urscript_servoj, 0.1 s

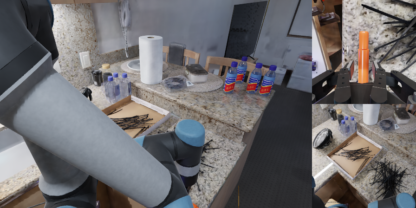R joints -218 -91 147 -146 -90 -128, 329 -90 35, 0 0 -100, 100 0 0, 36. Camera -13 -236 619, 68 52 -51, 60 -80 0
servoj([-3.8120, -1.5860, 2.5632, -2.5535, -1.5681, -2.2406])
rq_move(148)

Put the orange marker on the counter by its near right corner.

servoj([-3.8096, -1.6343, 2.5422, -2.4846, -1.5691, -2.2383])
